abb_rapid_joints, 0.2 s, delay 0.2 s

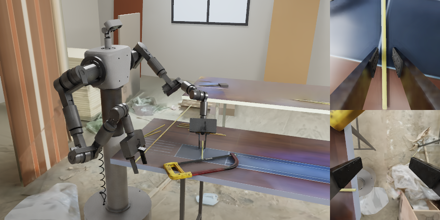R joints 121 -70 -82 -115 22 130 1, 400 -438 59, 27 -1 -96, -1 -100 1, 94. L joints -141 -107 146 -43 -45 65 32, 629 -29 16, 9 -42 -90, -98 -21 0, 27. Camera 984 -1680 867, -32 88 -34, 94 34 0
T_ROB_R: MoveAbsJ [120.6,-70.0,-81.9,-114.6,21.6,130.3,1.4], vmax, fine, tool0;
T_ROB_R: g_MoveTo 94.0;
T_ROB_L: MoveAbsJ [-140.6,-107.1,145.6,-43.3,-45.1,65.5,31.8], vmax, fine, tool0;
T_ROB_L: g_MoveTo 26.5;

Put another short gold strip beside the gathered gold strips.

T_ROB_R: g_MoveTo 93.4;
T_ROB_L: MoveAbsJ [-140.6,-107.0,145.6,-43.5,-45.3,65.8,31.7], vmax, fine, tool0;
T_ROB_L: g_MoveTo 0.0;
